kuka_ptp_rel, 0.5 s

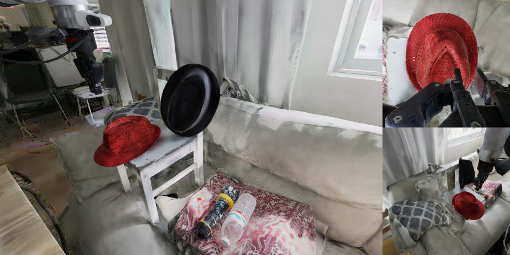R joints 9 -5 13 -149 9 148 16, 416 174 517, 4 9 -100, 4 100 9, 23. Camera 160 -414 658, 68 57 -46, 62 -79 -6

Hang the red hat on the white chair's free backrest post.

PTP_REL {A1 0.59, A2 2.00, A3 0.04, A4 1.00, A5 -1.13, A6 0.59, A7 1.21}
GRIP(23.9)
